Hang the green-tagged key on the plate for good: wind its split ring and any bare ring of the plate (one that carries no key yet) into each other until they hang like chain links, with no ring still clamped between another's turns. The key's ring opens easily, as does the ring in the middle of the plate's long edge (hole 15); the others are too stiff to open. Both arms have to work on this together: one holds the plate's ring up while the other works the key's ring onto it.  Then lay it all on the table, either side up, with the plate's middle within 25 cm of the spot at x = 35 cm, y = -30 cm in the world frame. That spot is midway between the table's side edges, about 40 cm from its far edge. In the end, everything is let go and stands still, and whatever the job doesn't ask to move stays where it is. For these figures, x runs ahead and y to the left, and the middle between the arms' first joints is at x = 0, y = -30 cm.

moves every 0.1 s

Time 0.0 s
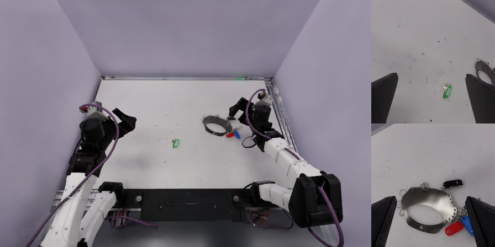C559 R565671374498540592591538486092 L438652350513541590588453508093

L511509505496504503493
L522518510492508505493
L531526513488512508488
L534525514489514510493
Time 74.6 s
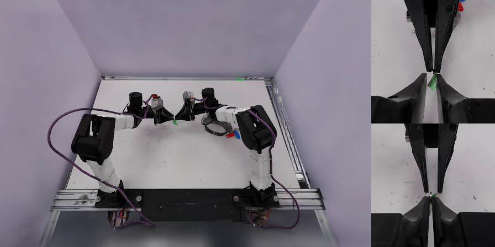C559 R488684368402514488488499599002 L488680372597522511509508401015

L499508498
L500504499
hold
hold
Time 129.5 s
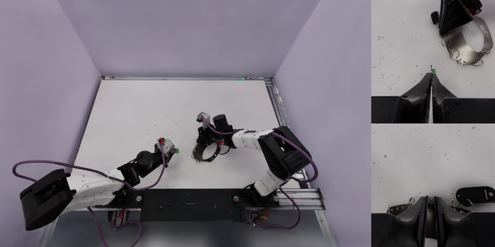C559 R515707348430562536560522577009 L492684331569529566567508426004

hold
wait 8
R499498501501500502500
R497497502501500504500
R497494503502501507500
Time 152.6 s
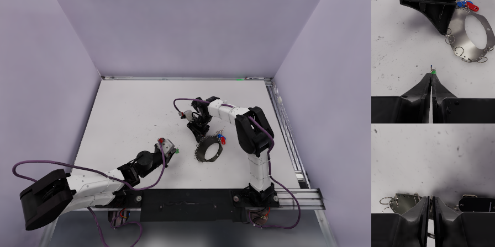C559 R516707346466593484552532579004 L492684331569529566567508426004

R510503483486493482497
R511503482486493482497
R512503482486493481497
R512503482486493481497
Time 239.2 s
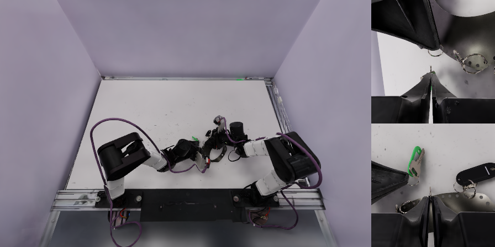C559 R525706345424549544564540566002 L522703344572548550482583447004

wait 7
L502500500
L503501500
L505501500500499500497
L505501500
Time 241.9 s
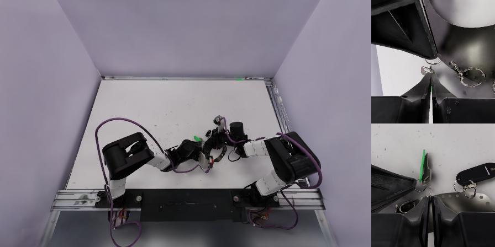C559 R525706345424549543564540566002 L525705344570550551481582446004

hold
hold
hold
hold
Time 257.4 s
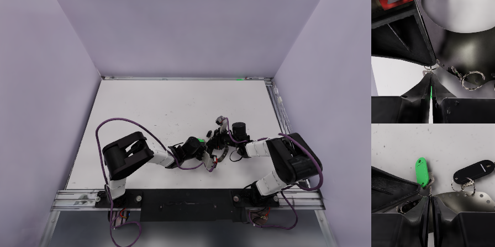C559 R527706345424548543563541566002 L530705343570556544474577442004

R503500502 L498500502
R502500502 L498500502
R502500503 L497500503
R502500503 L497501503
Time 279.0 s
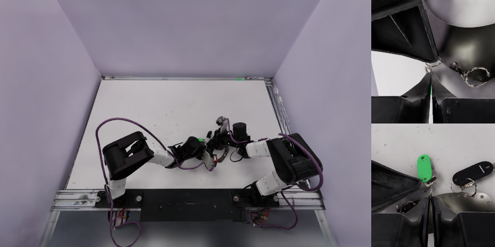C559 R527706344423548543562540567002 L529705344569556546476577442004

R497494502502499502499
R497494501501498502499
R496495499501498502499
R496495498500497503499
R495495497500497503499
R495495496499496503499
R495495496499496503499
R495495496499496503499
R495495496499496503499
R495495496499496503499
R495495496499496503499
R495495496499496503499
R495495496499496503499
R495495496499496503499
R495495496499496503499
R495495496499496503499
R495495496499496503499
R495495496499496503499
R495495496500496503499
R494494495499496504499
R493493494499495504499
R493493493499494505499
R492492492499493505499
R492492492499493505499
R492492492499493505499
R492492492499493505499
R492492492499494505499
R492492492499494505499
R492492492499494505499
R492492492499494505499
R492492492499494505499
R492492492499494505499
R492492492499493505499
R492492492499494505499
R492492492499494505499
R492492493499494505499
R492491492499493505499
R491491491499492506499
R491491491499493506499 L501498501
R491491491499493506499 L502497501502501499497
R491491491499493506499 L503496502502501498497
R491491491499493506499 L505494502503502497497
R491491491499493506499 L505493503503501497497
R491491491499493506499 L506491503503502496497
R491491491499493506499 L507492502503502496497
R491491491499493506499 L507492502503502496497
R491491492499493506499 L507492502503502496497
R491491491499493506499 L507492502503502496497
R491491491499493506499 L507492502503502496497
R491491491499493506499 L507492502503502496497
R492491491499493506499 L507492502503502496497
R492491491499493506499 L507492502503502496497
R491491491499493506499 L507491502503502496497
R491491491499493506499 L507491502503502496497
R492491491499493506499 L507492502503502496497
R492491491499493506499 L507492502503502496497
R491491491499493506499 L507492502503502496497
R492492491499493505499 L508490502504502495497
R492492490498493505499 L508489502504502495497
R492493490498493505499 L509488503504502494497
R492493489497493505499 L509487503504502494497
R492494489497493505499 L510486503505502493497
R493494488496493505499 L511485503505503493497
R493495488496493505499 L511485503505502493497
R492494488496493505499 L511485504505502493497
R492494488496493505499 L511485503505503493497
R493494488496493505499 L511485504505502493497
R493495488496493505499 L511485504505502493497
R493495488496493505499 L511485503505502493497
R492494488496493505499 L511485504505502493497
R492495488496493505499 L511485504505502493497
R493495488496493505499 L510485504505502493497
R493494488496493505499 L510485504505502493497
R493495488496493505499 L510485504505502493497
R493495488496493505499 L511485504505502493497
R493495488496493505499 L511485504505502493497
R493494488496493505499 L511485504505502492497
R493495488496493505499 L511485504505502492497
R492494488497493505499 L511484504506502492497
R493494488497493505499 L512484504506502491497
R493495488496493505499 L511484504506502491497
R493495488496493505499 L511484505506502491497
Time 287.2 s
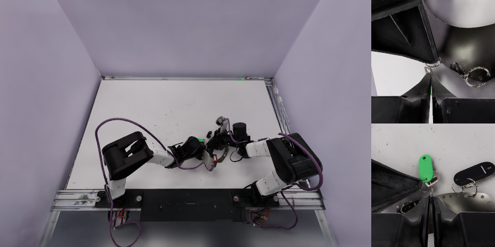C559 R527705344423547542562541567002 L529705343569557546476577441004

R493495488497493505499 L511484505506502491497
R493495488497493505499 L512484504506502492497
R493495488497493505499 L512484504506503492497
R493495488497493505499 L512484504506503492497
R493495488496493505499 L511484505506502492497
R493495488497493505499 L512484504506503492497
R493495488497493505499 L512484504506502492497
R493495488497493505499 L512484504506502492497
R493494489497493505499 L512484504506502492497
R493495488497493505499 L511484505506502492497
R493495488497493505499 L511485505506502492497
R493497488496493504499 L511484505506502492497
R493499487495493504499 L511484505506502492497
R493501487494493504499 L511485505506502492497
R494502486493494504499 L511484505506502492497
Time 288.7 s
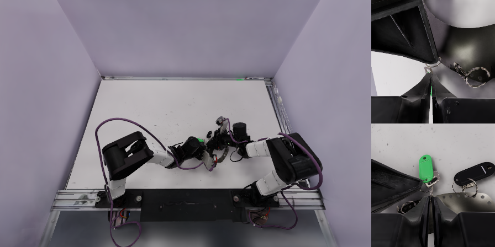C559 R527705344422547542561541568002 L529705343569556546476577441004

R494502486494494504499 L512484504506502492497
R494502485493494503499 L512485504506502492497
R494502485493494503499 L511485504506502492497
R494502485493494503499 L510485505506502492497
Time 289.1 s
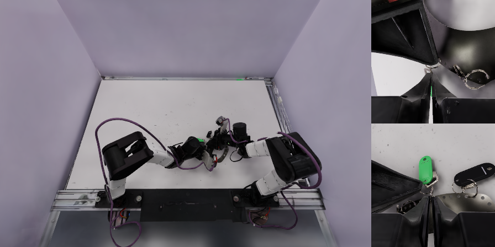C559 R527705344422546542561541568002 L529705343569556545476577441004

R494502485493494503499 L510485506506502492497
R494502485493494503499 L510485505506502492497
R494502485493494503499 L510485505506502493497
R495502485493494503499 L510485505506502493497
R495502485493494503499 L510485505506502493497
R494502485493494503499 L510485505506502493497
R494502485493494503499 L510485505506502493497
R495502485493494503499 L510485505506502493497
R495502485493494503499 L510485505506502493497
R495502485493494503499 L510485505506502493497
R495502485493494502499 L510485505506502493497
R495502485493494502499 L510485506506501493497
R495502485493494502499 L509485506506501493497
R495502485493494503499 L509485507506501493497
R495502485493494503499 L508485508506501493497
R495502485493494502499 L508485508506501493497
R495502485493494502499 L508485508506501493497
R495502485493494502499 L508485508506501493497
R495502485493494502499 L508485508506501493497
R495502485493494502499 L508485508506501493497
R495502485493494502499 L508485508506501493497
R495502485493494502499 L508485508506501493497
R495502485493494502499 L508485508506501493497
R495502485493494502499 L508485508506501493497
R495502485493494502499 L508485508506501493497
R495502485493494502499 L508485508506501493497
R495502485493494502499 L508485508506501493497
R495502485493494502499 L508485508506501493497
R495502485493494502499 L506488507506500494497
R495502485493494502499 L504491507505500495497
R495502485493494502499 L503493507505500496497
R495502485493494502499 L501495507504499498497
R495502485493494502499 L500498506504499499497
R495502485493494502499 L498500506503499500497
R495502485493494502499 L498500506503499500497
R495502485493494502499 L498500506503499500497
R495502485493495502499 L498500506503499500497
R495502485493495502499 L498500506503499500497
R495502485493495502499 L498500506503499500497
R495502485493494502499 L498500506503499500497
R495502485493494502499 L498500506503499500497
R495502485493495502499 L498500506503499500497
R495502485493495502499 L498500506503499500497
R495502485493495502499 L498500506503499500497
R495502485493495502499 L498500506503499500497
R495502485493495502499 L498500506503499500497
R495502485493495502499 L498500506503499500497
R495502485493495502499 L498500506503499500497
R495502485493495502499 L497501506503499500497
R495502485493495502499 L497501506503499500497
R495502485493495502499 L497502507503499500497
R495502485493495502499 L497502507503499500497
R495502485493495502499 L497502507503499500497
R495502485493495502499 L497502507503499500497
R495502485493495502499 L497502506503499500497
R495502485493495502499 L497502506503499500497
R495502485493495502499 L497502507503499500497
R495502485493495502499 L497502507503499500497
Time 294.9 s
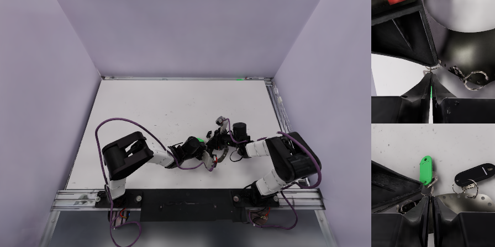C559 R527705344421546541560542568002 L529705343570556545476577441004

R495502485493495502499 L497502506503499500497
R495502485493495502499 L497502506503499500497
R495503485493495502499 L497502507503499500497
R495502485493495502499 L497502507503499500497
R495502485493495502499 L497502507503499500497
R495502485493495502499 L497502506503499500497
R495502485493495502499 L496503506503499501497
R495502485493495502499 L495505505502499502497
R495502485493495502499 L494506504502499503497
R495502485493495502499 L494508504501499503497
R495502485493495502499 L493509503501499504497
R495502485493495502499 L492511502500499505497
R495502485493495502499 L492510502500499505497
R495502485493495502499 L492510502500499505497
R495502485493495502499 L492511502500499505497
R495502485493495502499 L492510502500499505497
R495502486493495502499 L492511502500499505497
R495502485493495502499 L492510502500499505497
R495502485493495502499 L492510502500499505497
R495502485493495502499 L492510502500499505497
R495502486493495502499 L492510502500499505497
R495502486493495502499 L492510503500499505497
R495502486493495502499 L492510503500499505497
R495502486493495502499 L492510503500499505497
R495502486493495502499 L492510503500499505497
R495501486494495502499 L493509503501499504497
R495499487494495503499 L493508503501499504497
R495497487495495503499 L494507504501499503497
R495496488496495503499 L494505504502499503497
R494494488496495503499 L495504504502499502497
R494492489497495503499 L495503505
R494492489497495503499 L495503505
R494493489497495503499 L495503504
R494493489497495503499 L495503504
R494493489497495503499 L495503505
R494493489497495503499 L495503505
R494493489497495503499 L495503505
R494493489497495503499 L495503505
R494493489497495503499 L495503505
R494493489497495503499 L495503505
R494493489497495503499 L495503505502499502497
R494493489497495503499 L495503505
R494493489497495503499 L495503505502499502497
R494493489497495503499 L495503505502499502497
R494492489497495503499 L495503505502499502497
R494490490498495503499 L495503504502499502497
R494490490498495503499 L495503505502499502497
R494489490498495504499 L495503505502499502497
R494489491499495504499 L495503505502499502497
R494489491499495504499 L495503505502499502497
R494489491499495504499 L495503505502499502497
R494489491499495504499 L495503505502499502497
R494489491499495504499 L495503505502499502497
R494489491499495504499 L495503505502499502497
R494489491499495504499 L495503505502499502497
R494489491499495504499 L495503505502499502497
R494489491499495504499 L495503505502498502497
R494489491499495504499 L495503505502499502497
R494489491499495504499 L495503506502499502497
R494489491499495504499 L495503506502498502497
R494489491499495504499 L495503505502498502497
R495492493499496503499 L495502504
R496494495499497502499 L495502503502499501497
R496494495499497502499 L494502503
R497496497500498501499 L494501501
R498499498500500500499 L494501500501500501497
R499500499 L494501500
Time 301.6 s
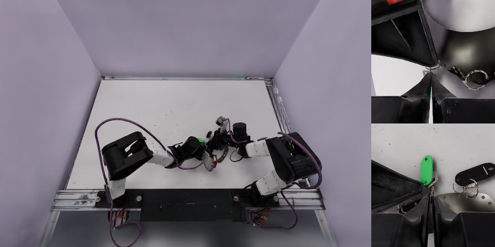C559 R527705343421546541560542568002 L529705343570556544475577441003

L494500498500500500497
L495500497
L495500498
L495500498
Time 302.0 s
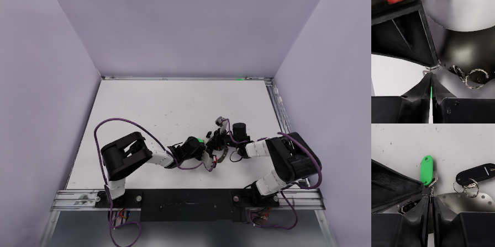C559 R526705343421546540559542569002 L529705342570557543475576440003

L496500499
L496500499
L496500499
L496499500
R501499502 L497500501
R502499503 L498500502
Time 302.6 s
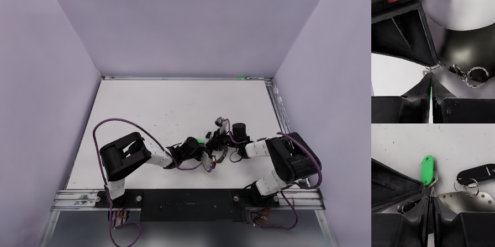C559 R526705342420546539558543569002 L528705341570557543475576440003

R502500503 L499500502
R502500503 L499500502
R502500503 L499500502
R502500503 L499500502
R502500503 L499500502
R502500503 L499500502
R502500503 L499500502
R502500503 L499500502
R502500503 L499500502
R502500503 L499499501
R502500503 L498499500
R502500503 L498498499
R502500502 L497498499
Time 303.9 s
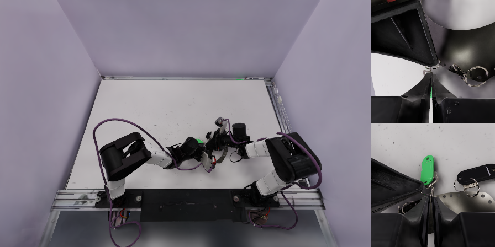C559 R526705342420545539558543569002 L528705341570556543475577441003

R502500502 L497497498
R501500502 L497497497
R501500503 L497497497
R502500502 L498497497
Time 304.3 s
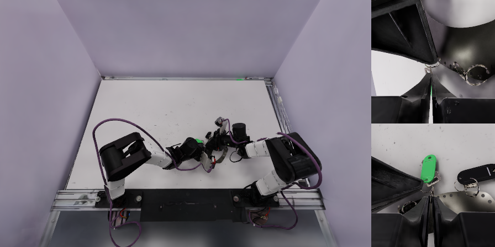C559 R526705342420545539558543569002 L527705342570556544475577441003

R502500503 L499497497
R502500503 L499496497
R502501502 L499497497
R502502502 L499499497
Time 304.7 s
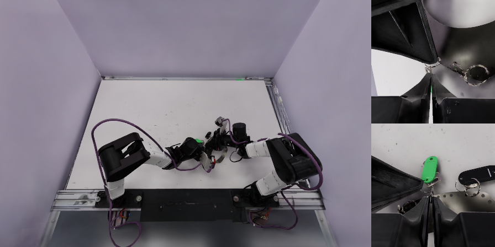C559 R525704342419544539557543570002 L527704342570556545476577441003

R502503503 L500500498
R503504503 L500500498
R503503503
R502503503 L501499499
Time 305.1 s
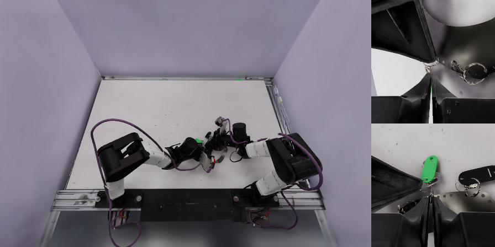C559 R525704342419544539557543570002 L527704341569557544475577441003

R502503503 L501499499
R502503502
R502503502
R502503502
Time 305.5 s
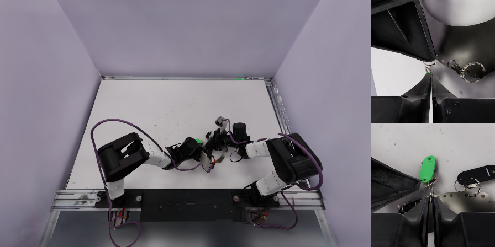C559 R526704342420545540558543569002 L527704341569557544475577441003

R501502501
hold
hold
hold
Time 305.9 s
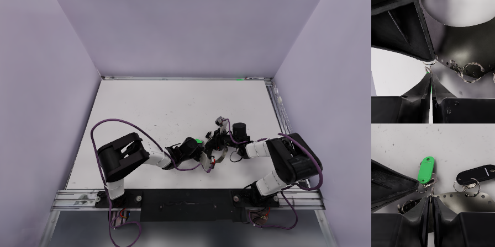C559 R526705343420545540559542569002 L527704341570557544475577441003

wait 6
L501500501
L501500502
L502501502
L502502503
L503502503
L503503504
L503503504
L503503504
L503503504
L503503504
L503503504
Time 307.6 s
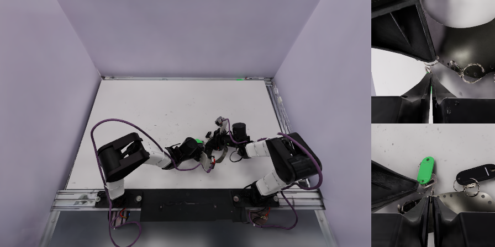C559 R526705343421546540559543569002 L527704341570556544475576440003

L502503504
L502501504
L502498503
L502497503
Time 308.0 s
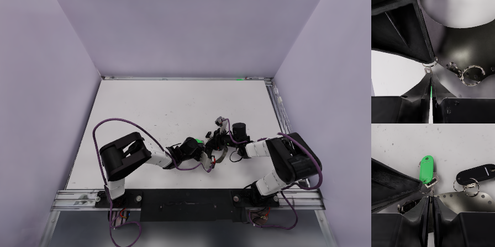C559 R526705343421546540559543569002 L527705342570557544475576440003

L501498501
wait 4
L499501500
L498501501
L498501501
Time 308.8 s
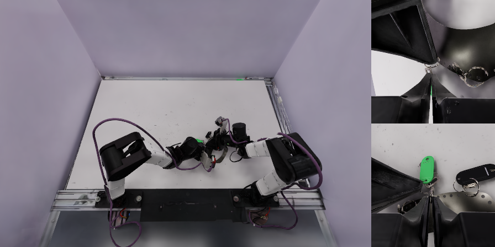C559 R526705343421546540559542569002 L528705342570556544476577440004

L498501501
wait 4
R498499497500498501499
R496497494500496503499
R495496492499495503499
R493495490499494504499
R491494488499492505499
R490493486498491506499
R490493486498491506499
R490493486498491506499
R490493486498491506499
R490493486499491506499
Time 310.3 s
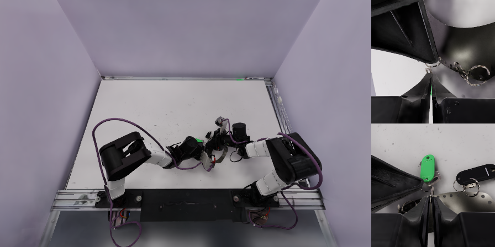C559 R526705343420546540559542569002 L527705343570556544476577441004

R490493486498491506499
R490493487498491506499
R490493487498491506499
R491493487498492506499
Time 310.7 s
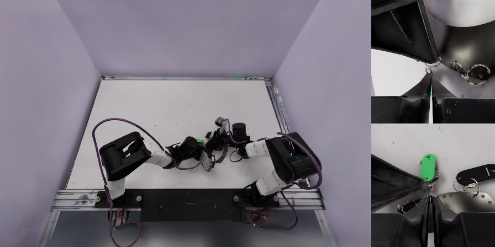C559 R526705342420546539558542569002 L527705342570556544475576440004

R491492488499492506499
R491492489499493506499
R491492489499493506499
R491492489499493506499
R491492489499493506499
R491492489499493506499
R491492489499493506499
R491492489499493506499
R491492489499493506499
R492493490499493505499 L500499501
R493493491499494505499 L501497501501500499497
R493494492499495504499 L502496502
R494494493499496504499 L502495502501500498497
R494495494499496503499 L503494503502500497497
R495495495499497503499 L504493503502500497497
R495496495499497503499 L504493503502500497497
R495496495499497503499 L504493503502500497497
R495496495499497503499 L504493503502500497497
R495496495499497503499 L504493503502500497497
R495495495499497503499 L504493503502500497497
R495496495499497503499 L504493503502500497497
R495496495499497503499 L504493503502500497497
R495496495499497503499 L504493503502500497497
R495496495499497503499 L504493503502500497497
R495496495499497503499 L504493503502500497497
R495496495499497503499 L504493503502500497497
R495496495500497503499 L504493503502500497497
R495496495499497503499 L504493503502500497497
R495496495499497503499 L504493503502500497497
R496496495499497503499 L504493503502500497497
R495496495500497503499 L505492504502500496497
R495496495500497503499 L505490504503500496497
R495496495499497503499 L506489504503500495497
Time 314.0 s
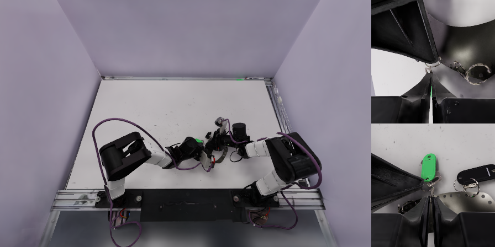C559 R526705342420545539558543570002 L527705342571556544476577441004

R496496495499497503499 L507488505503500495497
R496496495499497503499 L508486505503500494497
R496496495499497503499 L509485506504500494497
R496496495500497503499 L508485506504500494497
R495496496500497503499 L508485506504500494497
R495496495500497503499 L508485506504500494497
R496496496500497502499 L508485506504500494497
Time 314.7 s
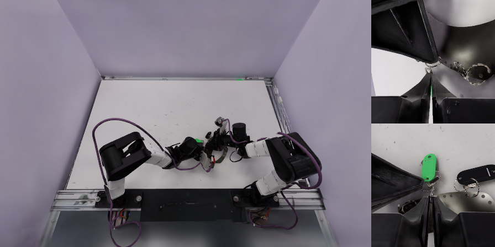C559 R526705342420545539557543570002 L527705342571555544476577441004

R496496495499497502499 L508485506504500494497
R496496495499497502499 L508485506504500494497
R496496495499498502499 L508486506504500494497
R496496495499498502499 L508486506503500494497
R496497495499497502499 L509486505503500494497
R496497495499498502499 L509486505503500494497
R496497495499498502499 L509486506503500494497
R496497495499498502499 L509486506503500494497
R496497495499498502499 L509486505503500494497
R496497495499498502499 L509486505503500494497
R496497495499498502499 L509486505503500495497
R496497495499498502499 L508486506503500495497
R496497495499498502499 L508486506503500495497
R496497495499498502499 L509486505503500494497
R496497495499498502499 L509486505503500494497
R496497495499498502499 L509485506504500494497
R496497495499498502499 L509485506504500494497
R496497495499498502499 L509485506504500494497
R496497495499498502499 L509484506504500494497
R496497495499498502499 L509484506504500494497
R496497495499498502499 L509484506504500494497
R496497495499498502499 L509484506504500494497
R496497495499498502499 L509484506504500494497
R496497495499498502499 L509484506504500494497
R496497495499498502499 L509484506504500494497
R496497496499498502499 L509484506504500494497
R496497495499498502499 L509484506504500494497
R496497495499498502499 L509484506504500494497
R496497495499498502499 L509484506504500494497
R496497495499498502499 L509484506504500494497
R496497495499498502499 L509484506504500494497
R496497495499498502499 L509484506504500494497
R496497495499498502499 L509484506504500494497
R496497495499498502499 L509484506504500494497
R496497495499498502499 L509484506504500494497
R496497495499498502499 L509484506504500494497
R496497495499498502499 L509484506504500494497
R496497495499498502499 L509484506504500494497
R496497495499498502499 L509484506504500494497
R496497496499498502499 L509484506504500494497
R496497495499498502499 L509484506504500494497
R496497495499498502499 L509484506504500494497
R497497496 L509485506504500494497
R497498497 L510485506504500494497
R497498497500499501499 L510485506504500493497
R498498498 L510485506504500493497
R498498498 L510485506504500493497
R498498498 L510485506504500493497
R498498498 L510485506504500494497
R498498498 L510485506504500494497
R498498498 L510485506504500494497
R498498498 L510485506504500494497
R498498498 L510485506504500494497
R498498498 L510485506504500494497
R498498498 L510485506504500494497
R498498498 L510485506504500494497
R498498498 L510485506504500494497
R498498498 L510485506504500494497
R498498498 L510485506504500494497
R498498498 L510485506504500494497
R498498498 L510485506504500494497
R498498498 L510485506504500494497
R498498498 L510485506504500494497
R498498498 L510485506504500494497
R498498498 L510485506504500494497
R498498498 L510485506504500494497
R498498498 L510485506504500494497
R498499498 L508488505503500495497
R498499498 L506491504503500496497
R499499499500500501499 L505494502502500497497
L503497501501500498497
L501499500
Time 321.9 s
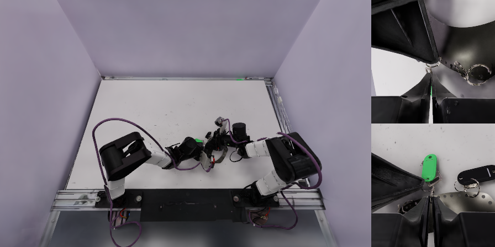C559 R526705342419545538557543570002 L527705342571555544477577441004

R499500500500501500499 L500502499500500500497
L500502498
L499501498
L498501496
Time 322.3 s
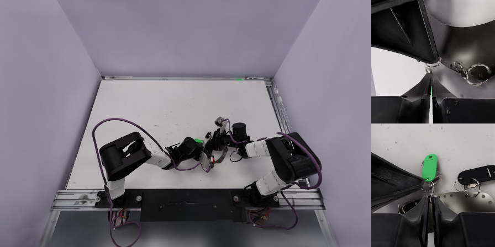C559 R526705342419545538557543570002 L527705342571554544477578441004

L497500495
L496500494
L496499493
L496499493
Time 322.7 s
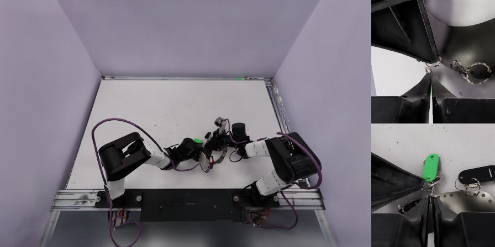C559 R525704341419545537556544570002 L526704342572554544477578442004

R502500502 L497499494
R503501502 L498499495
R503501502 L498499495
R503501502 L498499495
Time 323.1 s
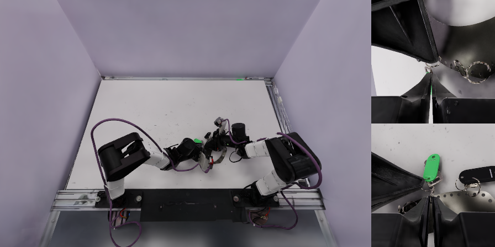C559 R524704341418544537556544570002 L526704341572554544477578442004

R503501502 L497499497
R504502503 L498500498
R504502503 L498501498
R504503503500502498499 L499502498
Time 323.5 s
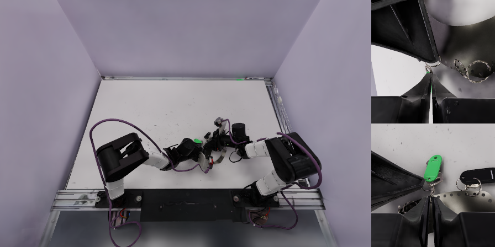C559 R524704341418543536555544571002 L525704341571554544477578442004

R504503503500502498499 L499501499
R504503503500502498499 L499501499
R504503503500502498499
R504503504500502498499
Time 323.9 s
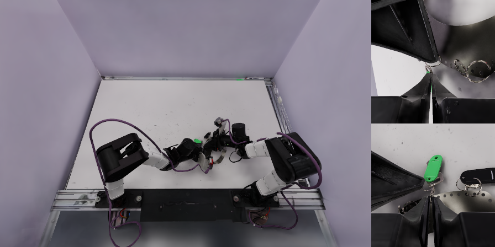C559 R524704341417543536554545571002 L525704341571554545477578442004

R504503504500503498499 L499502499
R504503504500502498499
R504502504501502498499
R504502504501502498499
R503502503501502498499
R503502503
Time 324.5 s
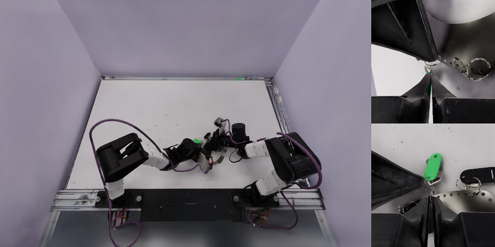C559 R524704340417543536555545571002 L525704341571555544477577441004

R502501503
R502501503
R502501502
R501501502
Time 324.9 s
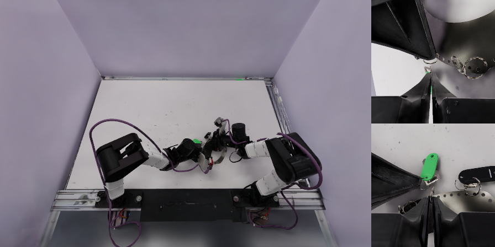C559 R525704341418544537556544570002 L525704341571555544477577441004

hold
hold
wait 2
L501499501
R501502498498499499499 L501499500
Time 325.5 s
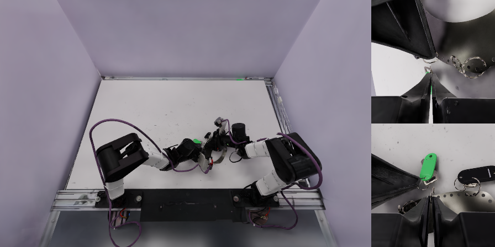C559 R525704341419545538556543570002 L525704341571555544477577441004

R501504496496499497499
R502505495494497495499
R501503496493496493499
R502503497491495491499
